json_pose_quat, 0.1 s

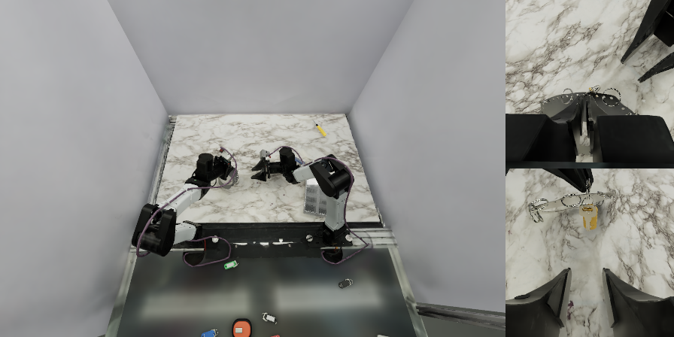R 314 38 62, 5 98 -19, 100 -6 -3, 38. L 319 147 113, 69 -59 -42, -65 -76 1, 2. Camera -169 50 952, 50 -1 -87, -1 -100 0
{"right": {"position": [0.314, 0.038, 0.062], "rotation": [0.443, -0.567, -0.525, -0.455], "gripper": 0.038}, "left": {"position": [0.319, 0.147, 0.113], "rotation": [0.190, 0.791, -0.291, 0.503], "gripper": 0.002}}

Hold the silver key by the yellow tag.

{"right": {"position": [0.322, 0.061, 0.062], "rotation": [0.455, -0.552, -0.540, -0.443], "gripper": 0.030}, "left": {"rotation": [0.190, 0.791, -0.292, 0.503], "gripper": 0.000}}
